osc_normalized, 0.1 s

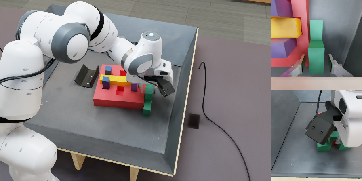R 533 -266 86, 0 0 -100, 15 -99 0, 51. Camera -331 -448 1076, 64 18 -75, 27 -96 0

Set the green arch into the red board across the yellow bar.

[0.003, 0.007, 0.000, 0.000, 0.000, 0.014, -0.27]
